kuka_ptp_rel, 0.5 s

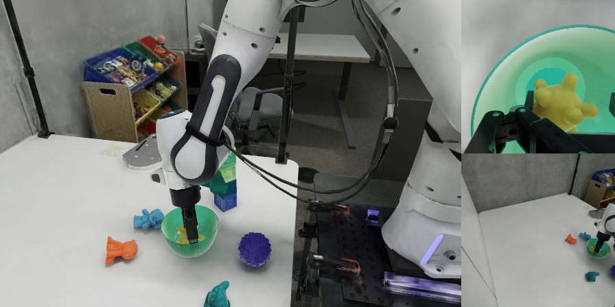R joints -17 46 11 -119 -3 155 -29, 516 -30 42, -13 13 -98, -39 90 17, 80. Camera 300 554 657, 17 -85 -50, -98 -19 0

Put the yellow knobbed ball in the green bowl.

PTP_REL {A1 -1.08, A2 -5.33, A3 1.03, A4 -1.76, A5 0.57, A6 -3.72, A7 -0.52}
GRIP(79.0)
